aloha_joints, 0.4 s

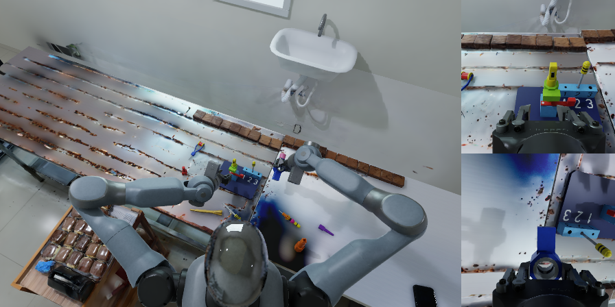R joints -112 -43 76 101 -10 24 -40, 565 -184 124, 40 21 -89, 16 94 29, 44. L joints 128 43 -95 -125 -132 13 -52, 516 58 131, 66 -25 -71, -36 -93 0, 43. Camera -125 12 1229, 56 2 -83, 7 -100 2
[2.231, 0.744, -1.658, -2.174, -2.310, 0.224, -0.904, 0.41, -1.946, -0.748, 1.321, 1.757, -0.169, 0.411, -0.700, 0.43]

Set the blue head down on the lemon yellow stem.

[2.223, 0.708, -1.649, -2.197, -2.295, 0.236, -0.896, 0.42, -1.943, -0.643, 1.352, 1.866, -0.480, 0.380, -0.460, 0.30]
